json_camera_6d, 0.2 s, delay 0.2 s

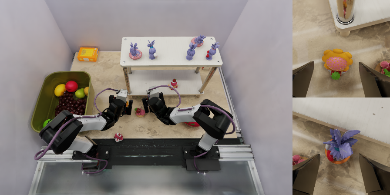R 34 32 1014, -29 -46 84, 94 -33 14, 75. L -144 44 1013, 17 -49 86, 97 21 -7, 84. Camera 954, 1 -49 -87
{"right": {"position": [0.034, 0.032, 1.014], "rotation": [-0.210, -0.825, -0.524, 0.935, -0.326, 0.138], "gripper": 0.075}, "left": {"position": [-0.144, 0.044, 1.013], "rotation": [0.148, -0.847, -0.511, 0.974, 0.215, -0.074], "gripper": 0.084}}

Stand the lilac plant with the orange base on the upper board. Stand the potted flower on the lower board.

{"right": {"position": [0.024, 0.024, 1.034], "rotation": [-0.172, -0.807, -0.566, 0.933, -0.318, 0.169], "gripper": 0.076}, "left": {"position": [-0.138, 0.039, 1.030], "rotation": [0.124, -0.826, -0.550, 0.972, 0.214, -0.102], "gripper": 0.084}}
